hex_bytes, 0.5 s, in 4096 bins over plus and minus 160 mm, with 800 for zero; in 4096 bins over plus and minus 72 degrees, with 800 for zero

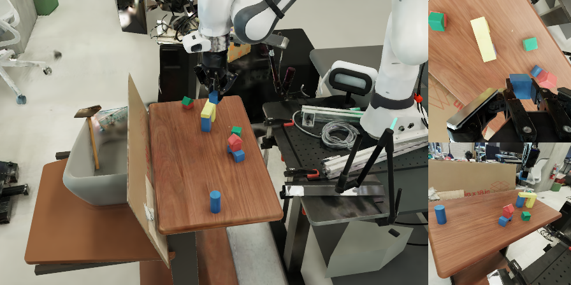R 1 735 1099, 1 100 2, 86 0 -50, 29. Camera 913, 0 64 76, 100 0 0

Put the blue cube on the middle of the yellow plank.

A50617A1A80880D70FFF3
